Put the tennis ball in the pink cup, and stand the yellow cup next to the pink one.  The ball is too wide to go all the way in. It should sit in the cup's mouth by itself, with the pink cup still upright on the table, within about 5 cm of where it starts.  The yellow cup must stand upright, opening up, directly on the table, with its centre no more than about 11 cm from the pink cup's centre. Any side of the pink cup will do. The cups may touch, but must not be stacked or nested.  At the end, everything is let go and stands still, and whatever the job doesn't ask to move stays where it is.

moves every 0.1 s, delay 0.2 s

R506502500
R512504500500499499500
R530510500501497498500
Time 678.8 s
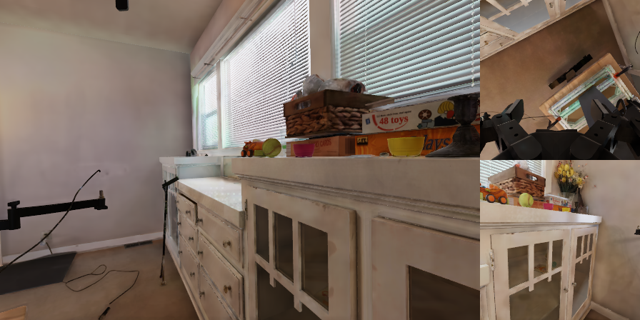C501 R446431353501600502499502400085

R546515500501495497500
R567523500502492494460
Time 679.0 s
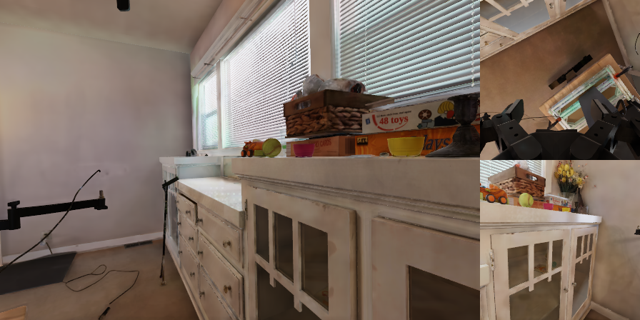C501 R447431353501600502499502400085

R584529500502489492460
R596533501502486490460
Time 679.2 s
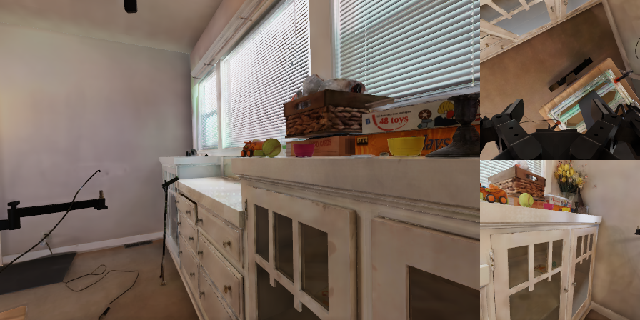C501 R454433353503600503502503400085

R603536501503484489490
R607537501503482487460
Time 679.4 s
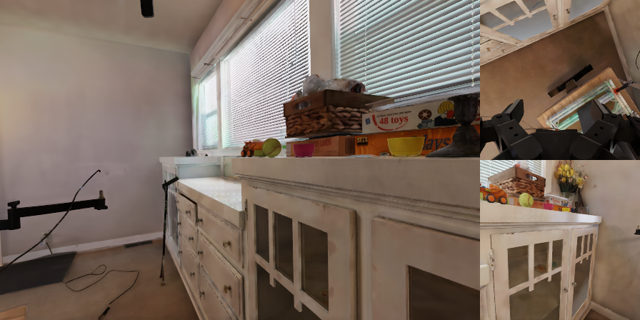C501 R464436353506600504507504400076

R609537500504481486474
R609537500504480486489
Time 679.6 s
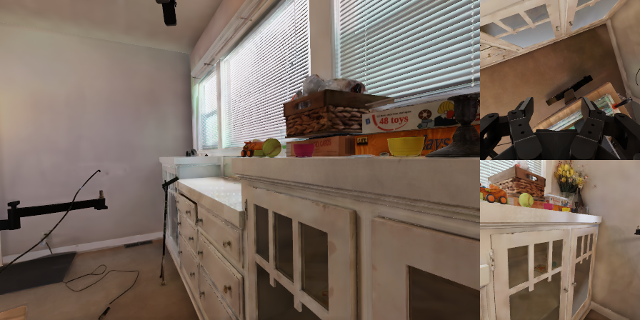C501 R477440353511599506514504401046

R609537500504480485490
R609538501504480485495
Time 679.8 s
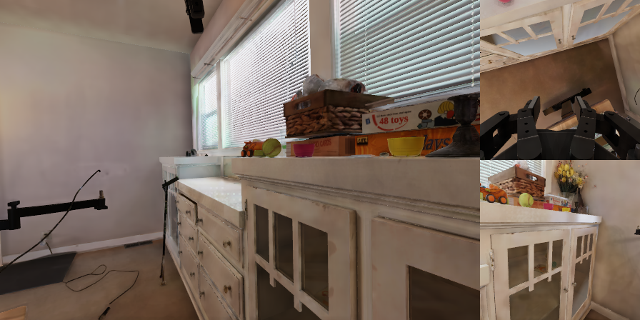C501 R490445353516598508522505403041

R609539502504480485500
R608541504503481486500
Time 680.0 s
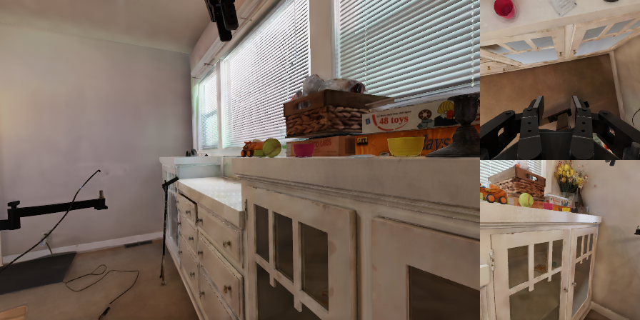C501 R500448353520597511529505404036

R608543506503482487500
R606546509503484488500
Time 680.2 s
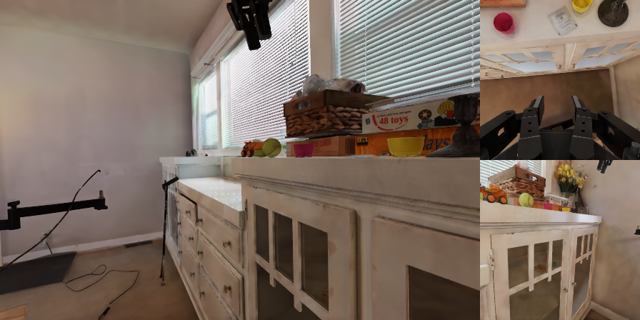C501 R513452353525596514537504407035

R604549512503485489500
R599552516502489492500
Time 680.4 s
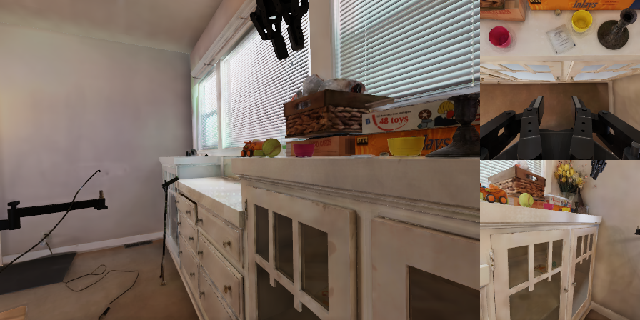C501 R529458353531593518546502411035

R594554519502492494500
R580552520501495497500
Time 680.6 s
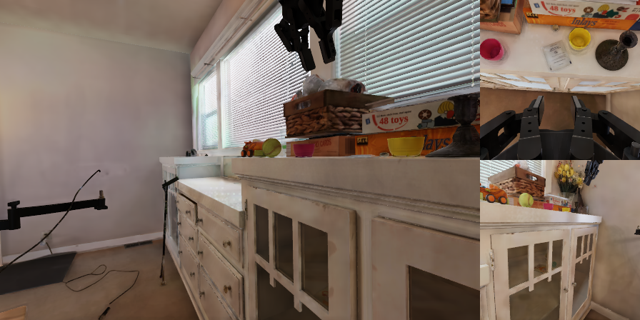C501 R542464355534592521551501414035

R568549521501497498500
R550540519
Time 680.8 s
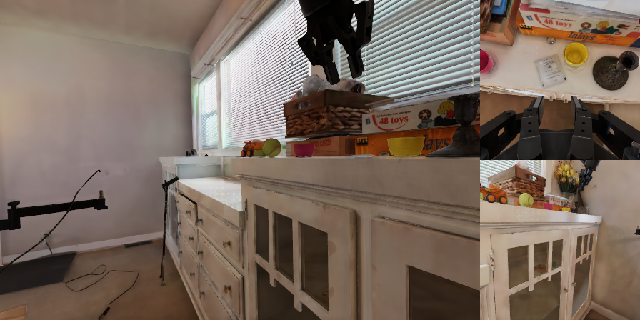C501 R553470356535591522554500416035

R535532516
R522522512
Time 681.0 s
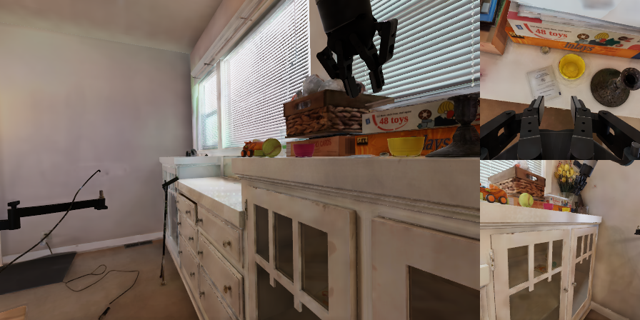C501 R559474358536591523554500416035

R512514508
R506508505
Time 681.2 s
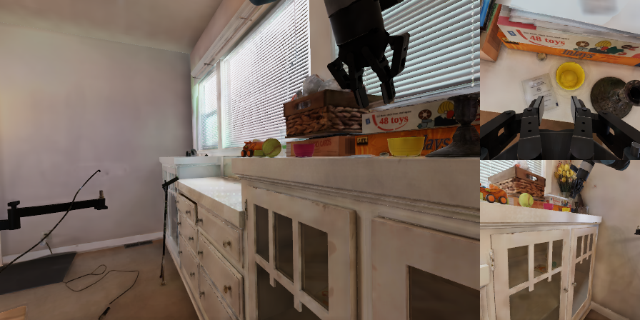C501 R565479360536590523555500416035

R502505503
R500504502
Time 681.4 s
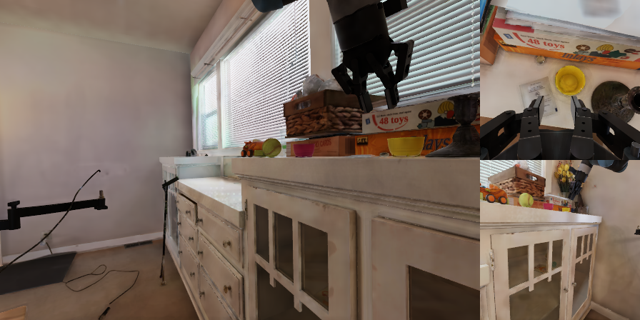C501 R567480361536590523555500416035

R499503501
R499502500
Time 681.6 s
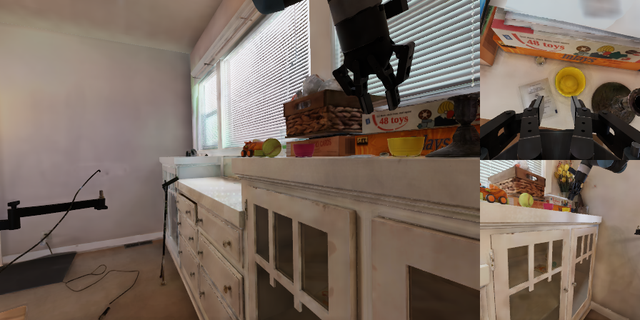C501 R567480361536590524555500416035

hold
hold
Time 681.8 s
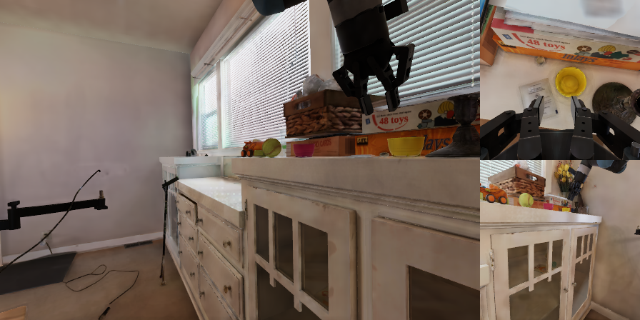C501 R567481361536590524555500416035

hold
R502504502499500500500
R504507504498500499500
R511519510494500496500
R518528515490500493500
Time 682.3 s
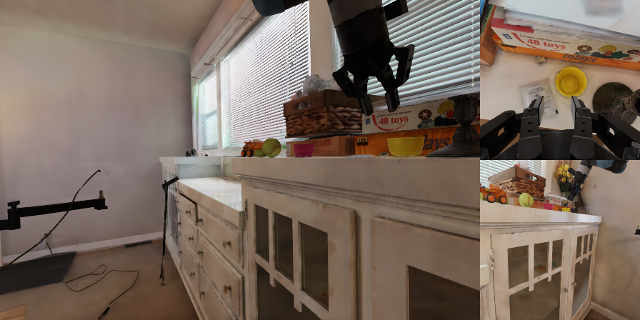C501 R567481362536590523555500416035

R522536516489500492500
R524541516489500492500
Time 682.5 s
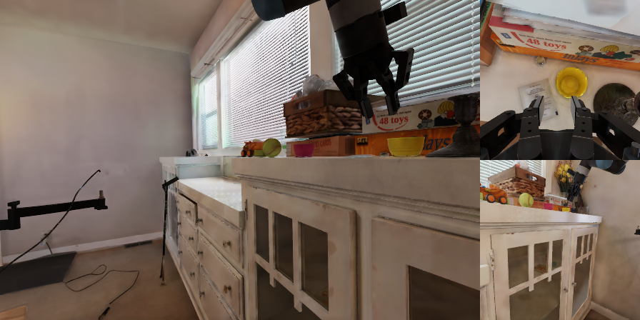C501 R568484363537591521555497416035

R522538513492500494500
R519534509495500496500
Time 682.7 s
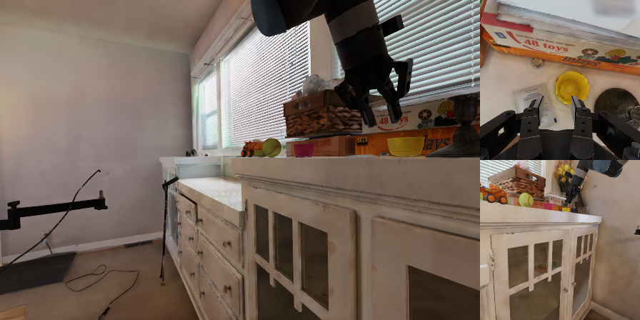C501 R571489365540590516555491417035

R514526506497500498500
R511520504
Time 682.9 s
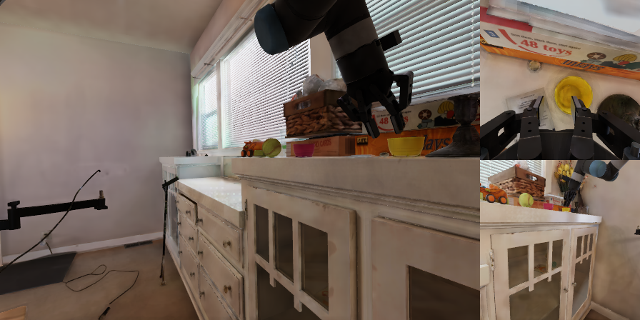C501 R573493366542590513555487417035

R507512502
R505507501
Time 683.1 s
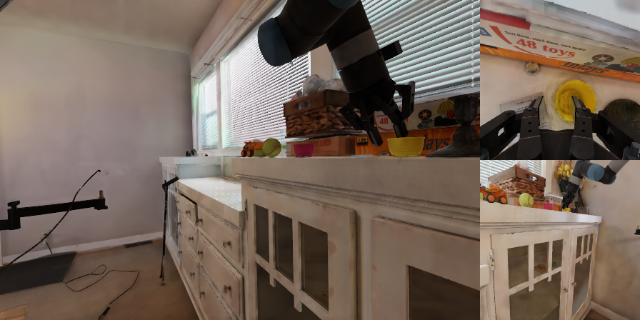C501 R575497367543590513555486417035

R503503501
R502501501
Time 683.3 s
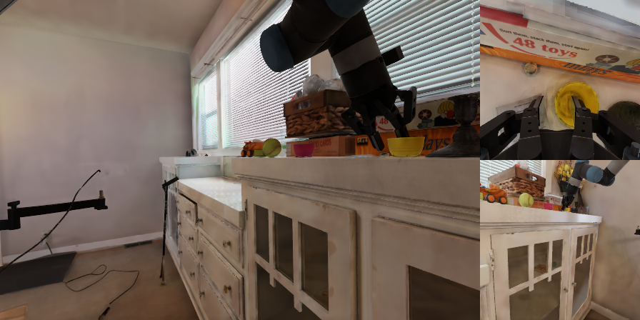C501 R576498367543590512555486417035

hold
hold
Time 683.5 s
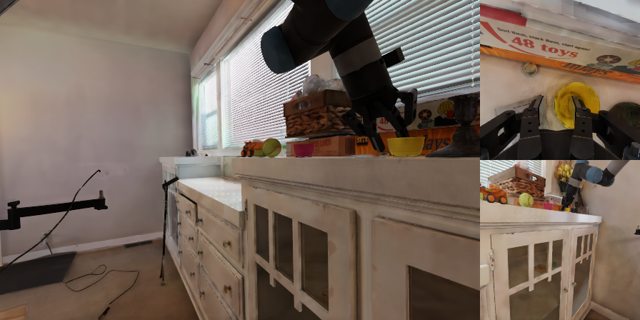C501 R576498367543590512555485417035

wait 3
R500500500500500500465
R500500500500500500465
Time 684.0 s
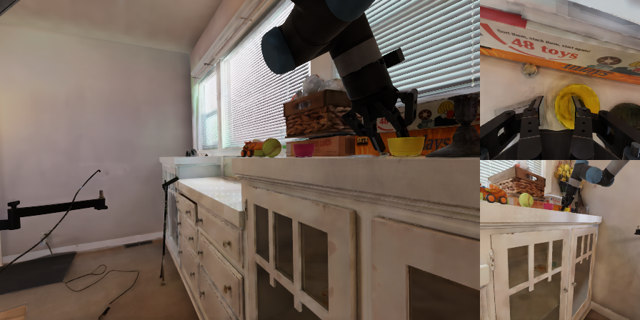C501 R576498367543590512554485417035

R500500499500500500465
hold
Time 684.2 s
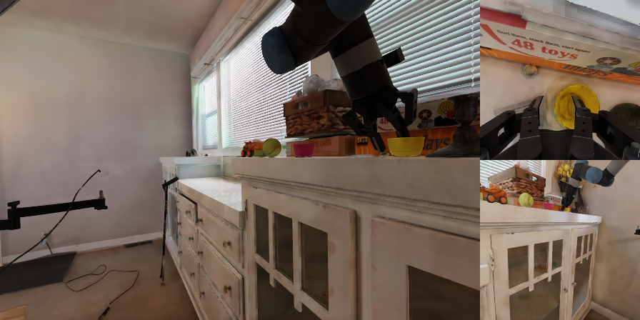C501 R576498367543590512554485417035

R497495499500500500473
R495490499500500500489
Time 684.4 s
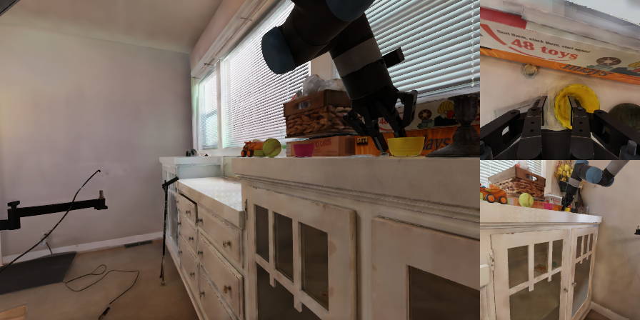C501 R576498367543590512554485417012

R486478502500500500493
R478467506500500500493
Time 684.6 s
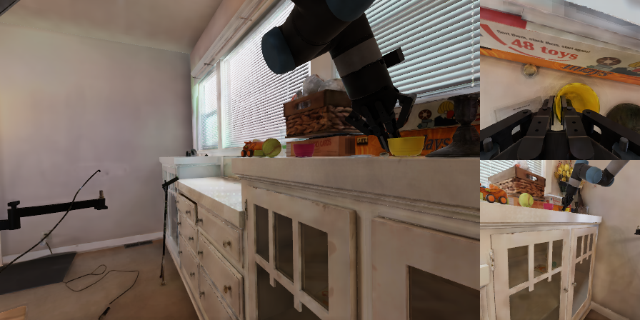C501 R576498367543590512554485417008

R468465516500500500493
R461466526
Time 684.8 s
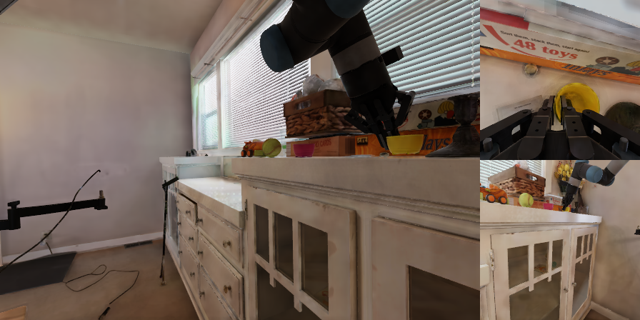C501 R575496367543590512554485417008

R455476540
R451485552
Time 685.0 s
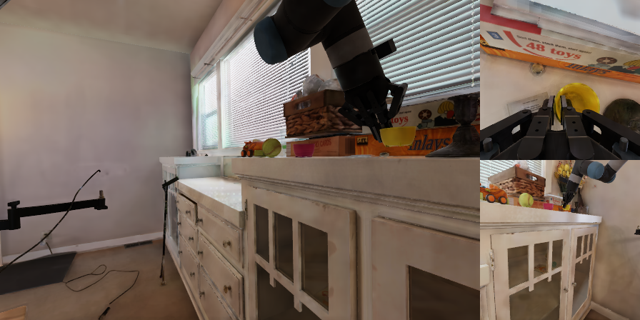C501 R571491370543590512554485417008

R453493554
R456497553
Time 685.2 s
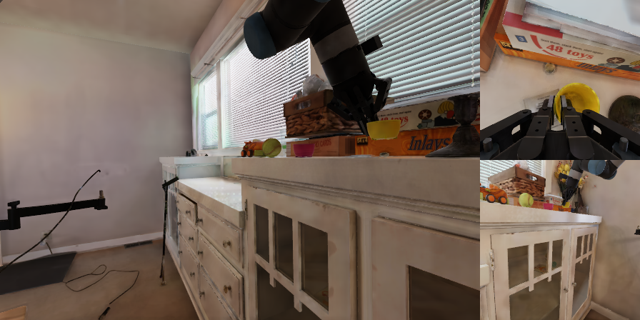C501 R566489375543590512554485417008

R465498542
R473499532
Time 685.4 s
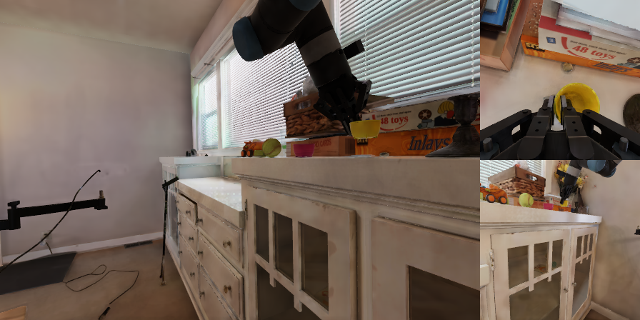C501 R560489382543590512554485417008

R483498521
R489498512
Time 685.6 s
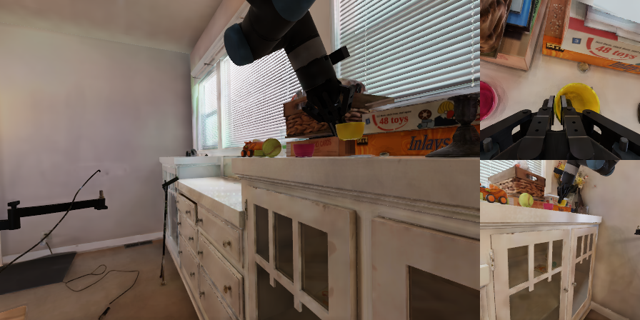C501 R557489386543590512554485417008

R494497506
R497497503
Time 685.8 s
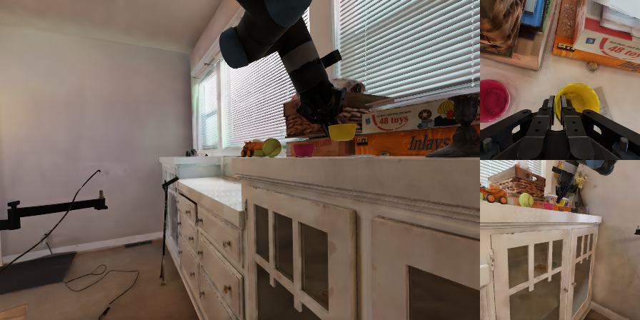C501 R555489389543590512554485417008

R498497501
R498497500
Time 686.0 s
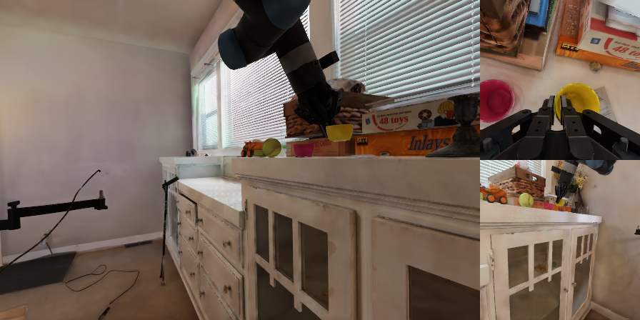C501 R554489390543590512554485417008

R499497500
R499498500
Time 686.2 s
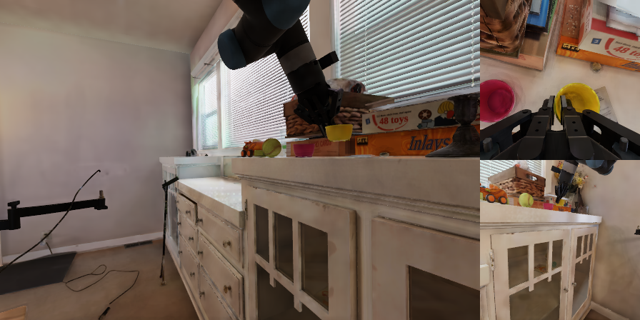C501 R554489390543590512554485417008

hold
hold
